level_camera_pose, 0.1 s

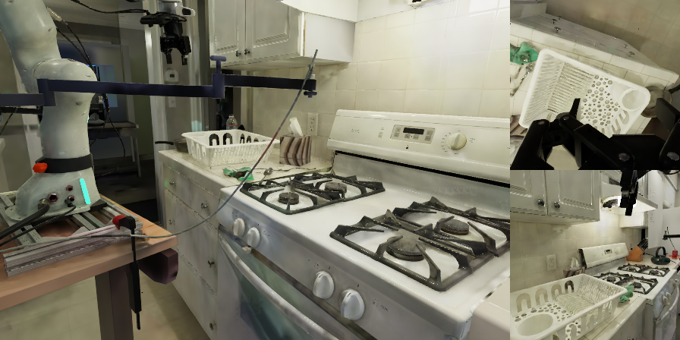R -308 -101 1269, 2 98 18, -80 -10 60, 85. Camera 323, 0 25 97, 100 -1 0
R423475567502598518420490560085

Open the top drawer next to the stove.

R424480567504598517421493561085
